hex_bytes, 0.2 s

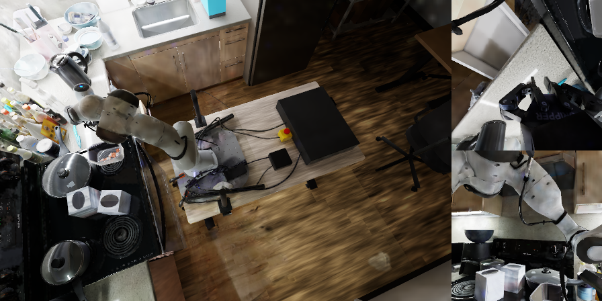R -809 1205 677, -25 97 -7, -43 -18 -88, 30. Camera 1254, 0 93 38, 100 0 0

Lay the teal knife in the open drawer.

6E98AF88180D7697A5A90
